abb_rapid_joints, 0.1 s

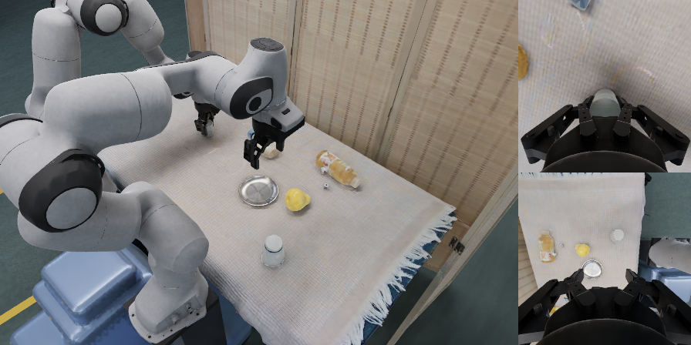R joints 0 -42 0 -153 0 112 45, 333 -249 326, 2 -1 -100, -100 -1 -2, 85. L joints 2 20 -3 -139 4 160 17, 487 236 31, 0 0 -100, -92 -40 0, 47. Camera -188 -752 1057, 47 48 -74, 72 -70 0
T_ROB_R: MoveAbsJ [0.2,-41.6,0.2,-152.7,-0.2,112.1,44.7], vmax, fine, tool0;
T_ROB_R: g_MoveTo 84.9;
T_ROB_L: MoveAbsJ [1.9,20.4,-2.9,-139.2,3.6,159.6,16.9], vmax, fine, tool0;
T_ROB_L: g_MoveTo 46.9;

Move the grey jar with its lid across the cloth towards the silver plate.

T_ROB_L: MoveAbsJ [2.0,20.2,-3.1,-139.3,3.5,159.3,17.1], vmax, fine, tool0;
T_ROB_L: g_MoveTo 7.1;
